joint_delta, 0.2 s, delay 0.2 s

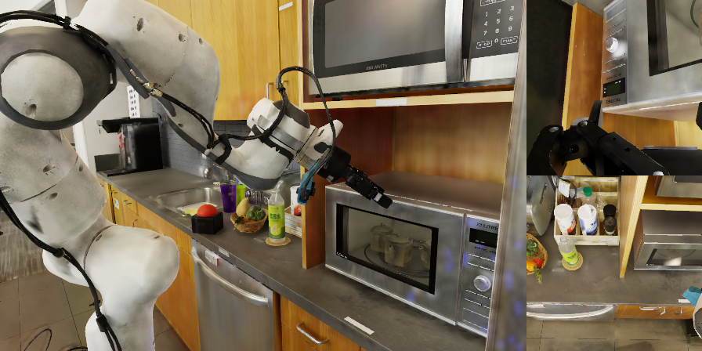R joints 19 -32 -40 -143 -88 134 93, 471 -299 306, 42 -70 -57, 85 52 0, 86. Camera -231 -559 504, 74 65 -19, 65 -76 -4

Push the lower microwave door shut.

done
